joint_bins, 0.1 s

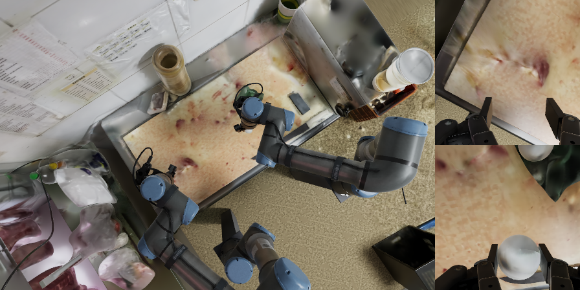R joints -50 -107 -100 -68 96 50, 487 -52 136, -14 3 -99, -20 -98 0, 45. L joints -70 -87 -104 -79 90 -12, 479 360 272, 1 0 -100, 51 -86 0, 59. Camera 448 141 1447, 4 -2 -100, -55 -84 0

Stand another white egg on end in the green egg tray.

125 136 117 141 119 105 128 128 128 128 128 128 128 169
